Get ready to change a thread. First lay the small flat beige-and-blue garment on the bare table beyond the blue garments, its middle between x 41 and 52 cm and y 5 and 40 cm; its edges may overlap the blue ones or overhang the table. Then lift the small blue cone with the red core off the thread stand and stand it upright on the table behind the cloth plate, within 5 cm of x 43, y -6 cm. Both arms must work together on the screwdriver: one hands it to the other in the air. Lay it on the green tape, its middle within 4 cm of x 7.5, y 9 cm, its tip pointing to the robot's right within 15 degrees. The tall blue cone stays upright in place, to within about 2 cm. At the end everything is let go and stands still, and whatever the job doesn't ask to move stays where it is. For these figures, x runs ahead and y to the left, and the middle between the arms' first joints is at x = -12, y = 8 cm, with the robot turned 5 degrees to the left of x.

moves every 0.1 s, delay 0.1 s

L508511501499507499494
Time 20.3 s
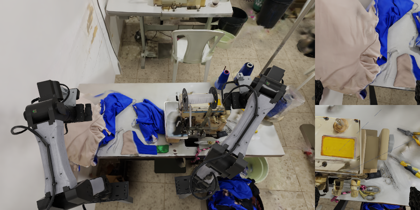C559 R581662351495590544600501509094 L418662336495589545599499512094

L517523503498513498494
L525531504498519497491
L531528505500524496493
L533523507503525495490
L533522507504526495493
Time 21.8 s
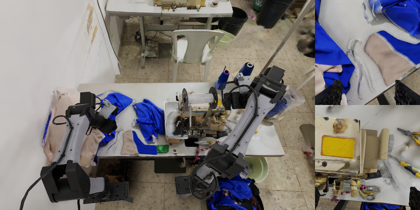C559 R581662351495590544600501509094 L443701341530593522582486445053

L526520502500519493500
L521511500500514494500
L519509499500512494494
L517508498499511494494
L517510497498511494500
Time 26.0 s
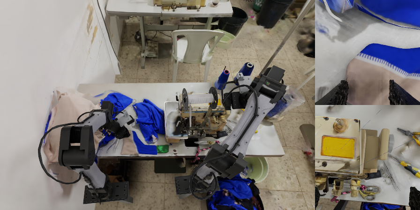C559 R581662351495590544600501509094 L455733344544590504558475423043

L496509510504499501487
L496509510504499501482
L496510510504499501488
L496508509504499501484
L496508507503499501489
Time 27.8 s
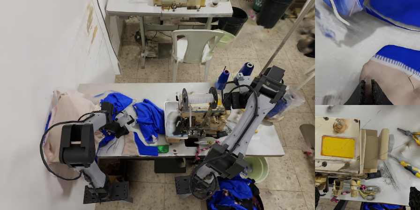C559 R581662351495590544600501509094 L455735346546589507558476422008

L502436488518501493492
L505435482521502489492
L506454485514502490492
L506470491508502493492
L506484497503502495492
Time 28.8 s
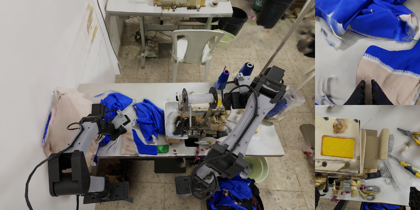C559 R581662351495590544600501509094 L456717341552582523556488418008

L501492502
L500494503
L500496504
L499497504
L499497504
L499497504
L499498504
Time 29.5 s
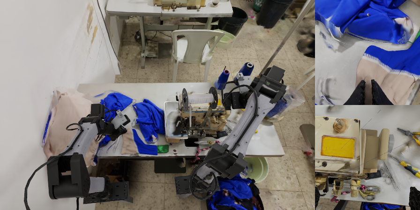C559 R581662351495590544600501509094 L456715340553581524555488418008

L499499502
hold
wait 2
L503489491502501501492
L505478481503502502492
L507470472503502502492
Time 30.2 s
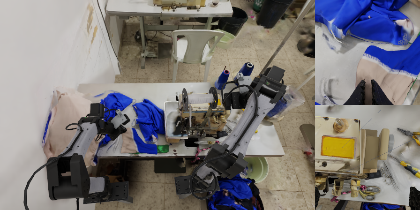C559 R581662351495590544600501509094 L456713340553581526555490417008

L506479474
L507483471498502503492
L507482469497502503492
L508475466498502504492
L505480474499501504492
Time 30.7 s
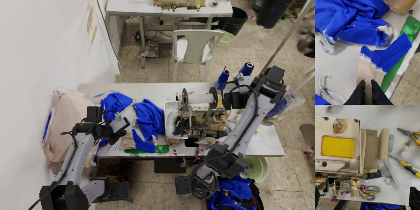C559 R581662351495590544600501509094 L459701331554579529553496415008

L504481474498501504492
L503482473497500504492
L504475470498501505492
L503481477499500504492
L500478485498498503492
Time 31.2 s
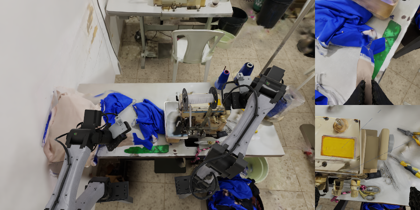C559 R581662351495590544600501509094 L463688321553579530550500413008

L497475492497496502492
L498467497498495501492
L499465504499494500492
L499468509497492499492
L499475511496493499492
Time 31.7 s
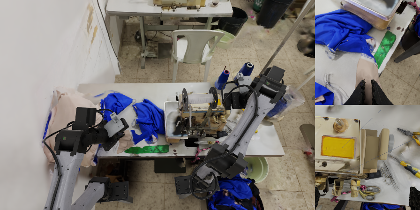C559 R581662351495590544600501509094 L463673320553577536554502416008

L503485521497490500492
L507494529497488500492
L511501539498485500492
L511501551501482500492
L512499558505481500492
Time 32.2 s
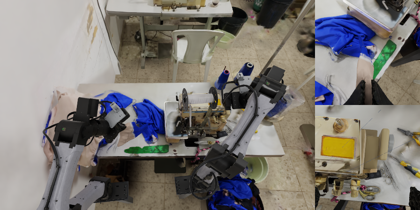C559 R581662351495590544600501509094 L466668326551577537562496422008

L512496561507480500492
L513494563508480499492
L514493564509481499492
L514493564509482499492
L516494563509483499492
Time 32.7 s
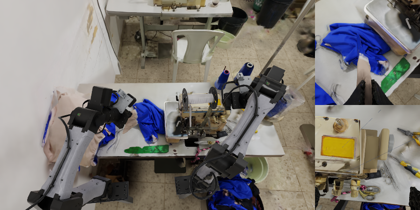C559 R581662351495590544600501509094 L470669342544578545575495434008

L516494562509485499492
L517494561510486499492
L518494561510488499492
L519494560510489499492
L519495560510491499492
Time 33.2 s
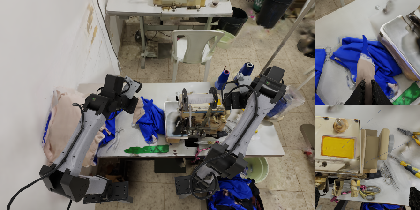C559 R581662351495590544600501509094 L475670360538576552583496445008

L520495559510493499492
L521497558509494499492
L522497558509495499492
L523498557509496499492
L523499556509497499492
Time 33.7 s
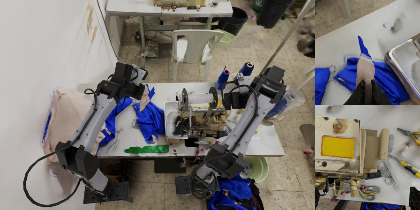C559 R581662351495590544600501509094 L481670377537574556586496449008

L524500555509497499492
L524501555509497499492
L523505552508497500492
L522508550507497500492
L518516542505497501492
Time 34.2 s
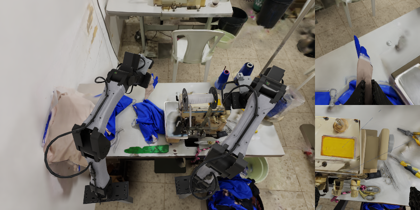C559 R581662351495590544600501509094 L488671394538571559586497449008

L515524536503497502492
L510534526500497504492
L508540522499497504492
R508498512505500500500 L504544519499498505492
R516497525511500501500 L500548518499498505492
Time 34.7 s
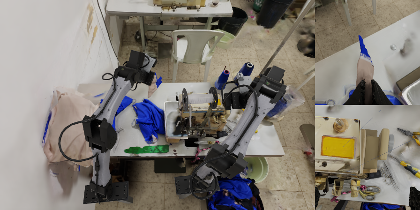C559 R581662352495590544600501509094 L490679402537573557586496449008

R523496536516499501500 L494553521500498505492
R527494543519499502500 L487557524500498505492
R527493546521498502500 L481555528502498505492
R526492547522498502500 L476551531503498504492
R525492547522498502500 L476549530504499503492
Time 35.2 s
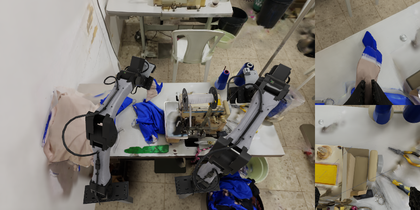C559 R589662363494582557600501509094 L486694405534578553587496451008

R525492547522498502500 L479548529504501503492
R523496547522498502500 L480549527503502502492
R521499545522498503500 L480551527503502502492
R517503544521498503494 L479552525502502502492
R516504544522497502494 L478553524502502502492
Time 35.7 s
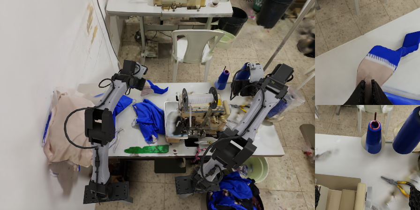C559 R596664378491568573599502511093 L475705412532577555588497452008

R512508543522497501494 L478552523503502502492
R509511543521496501500 L477552523503503502492
R505514543521496501500 L476552523503503501492
R503514544521495500500 L475550523504503501492
R498514541521494500500 L477544523505502501492
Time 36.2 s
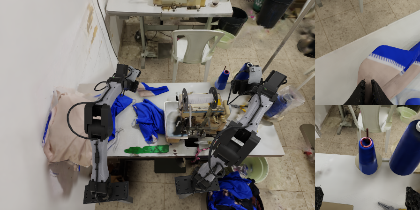C559 R601674390488553584599504512087 L464719418532577555588497452008

R498509537520495499500 L481536521505502501492
R499503532518495499500 L486530519505502501492
R499495524514496499500 L493525515504502501492
R498494520513496499494 L494524512503502502492
R496497516511497499494 L495521512503502502492
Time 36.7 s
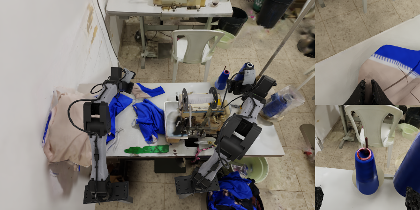C559 R601682401485540590599504515085 L456727423533576556588497452008

R495503516509496500500 L495518513504502502492
R495505515507496501500 L494517513504502501492
R495504513507497500500 L494517512503501501492
R495503511506497500500 L494518512503501502492
R494503511506497500500 L495518511503501502492
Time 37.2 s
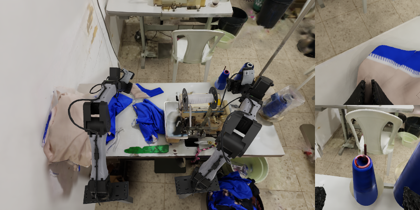C559 R601684404484534593599502516081 L454728424534575556587497451008

R495504512506497501500 L495519510502501502492
R495503509505497501500 L497518509
R495502507504497501500 L497518508
R495499505503497500500 L499518505
R495499504503497500500 L499518505
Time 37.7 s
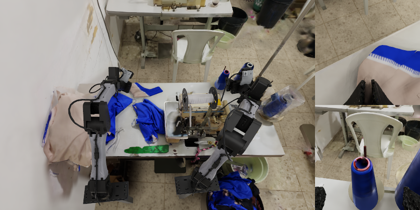C559 R600685406483530594599502517081 L453728426534575557587498451008

R495500504503497500500 L499519504
R495500504502497500500 L499519504
R495501503 L499517504
R496501502 L499510504
R498500501 L499503504
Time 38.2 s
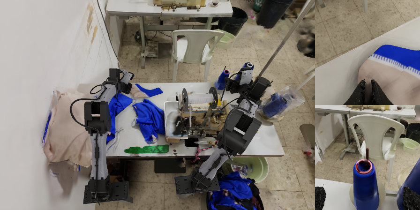C559 R599685407481529594598502519081 L453733426534575556587498451008

L499498503
L499497503
L499498501
hold
hold
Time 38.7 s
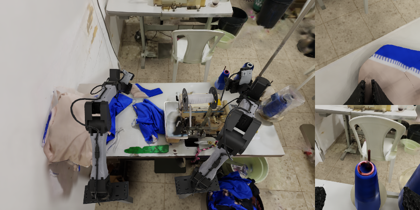C559 R599685407481528594598501520081 L453733427534575557587499450008

hold
hold
hold
hold
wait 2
R499510508 L500499500500500500532
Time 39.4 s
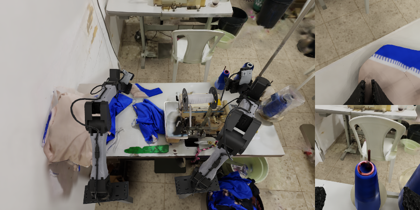C559 R599685407481528594598501520081 L452733427533575557587499450008

R497519516 L500499500500500500532
R496524523 L500499500500500500524
R497521526 L501499499
R501507525503503498500 L497485496
R504495524505503496500 L494471493
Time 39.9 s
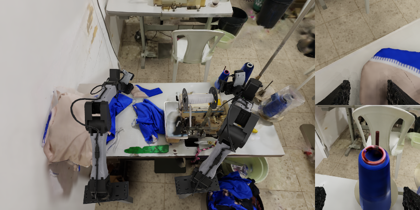C559 R595697412477532592597506522081 L452733427533575557587499451039

R507485521506503495500 L492465491
R508482520506503495500 L492452484501501499505
R507484520505503496500 L494444479502502498505
R506487519504503497500 L497446475502503498500
R505489519504503497500 L502450471502504497509
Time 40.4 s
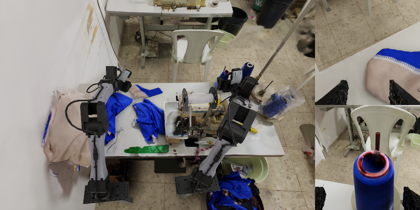C559 R594699418478531593598505521081 L449723425532574560588501452043

R504490518504503497500 L506456467501505496509
R505489519504503497500 L508459463501506496505
R506487515504503497500 L507468472501505496500
R507485511504503496500 L507465472502505496509
R507484508504503496500 L507463471502506495509
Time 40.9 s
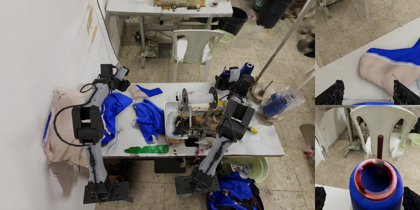C559 R593701423478531593598506521081 L450708416535571562587501450053

R507484507504502496500 L508459465502506495505
R507484507504502496500 L507465473502505495500
R507484507504502497500 L508464471503507495508
R506487505503502497500 L509466468502508494508
R503493503 L510467464501509494505
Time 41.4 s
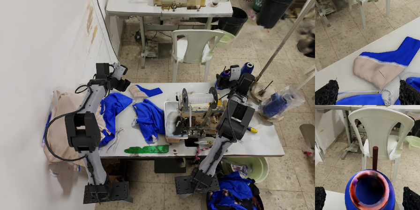C559 R594698424480529593598503520081 L452696409539566564585501447065

R501498501 L512461462502511493505
L514458460503513493505
L514464460502513493500
L516468458502515492500
L519470456501518491500
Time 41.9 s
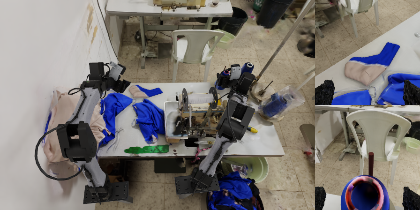C559 R595697425481529594598502519081 L455682399549560564579501439071

L518474460500517491500
R500499500500500500460 L519471458501519491506
R500499500500500500460 L521470456502520490506
R500499500500500500460 L519472458501519491500
R500500500500499500460 L520469456502520490500
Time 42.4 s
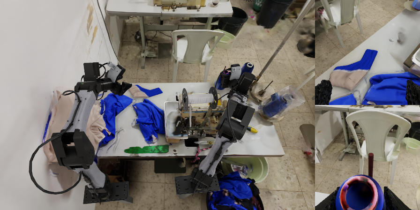C559 R595697425482529594598502519042 L460672389564552557567498426076

R499500500500499500460 L521469454502521489500
R499500500500499500460 L519470458502519490500
R500500500500499500460 L520465456503520490506
L519463457503520490506
L518462458503519490500
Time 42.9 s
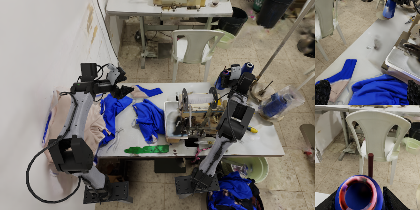C559 R595697425482529594598502519041 L466665379577545545552496415080

L514468465502515491500
L513471467501513492500
L512473469501512492500
L511473470501512492500
L511475471501511493500
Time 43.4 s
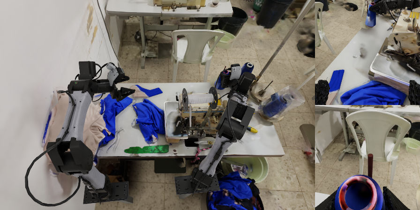C559 R595697425481529594598502519041 L470658373585539536540497408081

L510476473501510493500
L510478474500509494500
L509478475500509494500
L509477475500509494500
L508479476500509494500
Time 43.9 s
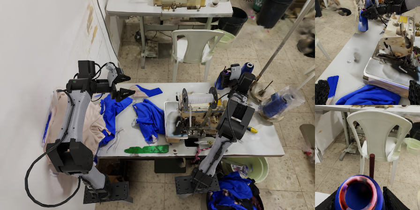C559 R595697425481529594598502520041 L471655369588535531534498406081

L507483479499507494500
L506487481498506495500
L506488483498505495500
L505489484498505495500
L505488484498504495500
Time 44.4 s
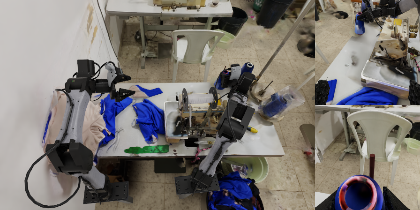C559 R595697425481529594598502520041 L472653368590534529531499405081

L505489484498504495500
L505490486498504496500
L504492489498503497500
L502496493
L501497497
